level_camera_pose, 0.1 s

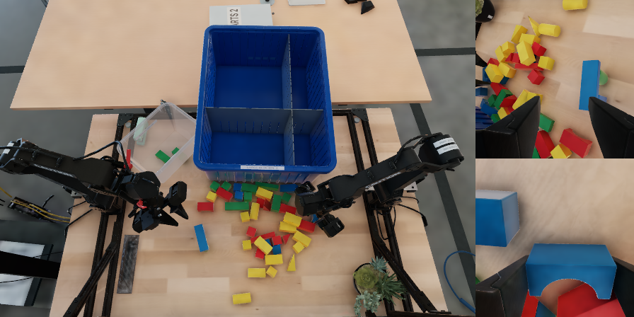R 244 1018 264, -12 99 0, 56 7 -83, 55. L -170 831 203, 64 72 -29, -77 54 -36, 37. Camera 1037, -1 91 42, 100 1 0
R561754316488599500556507417055 L457708301564572471423554464037

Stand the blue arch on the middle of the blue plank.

R561753315488599500556507417015
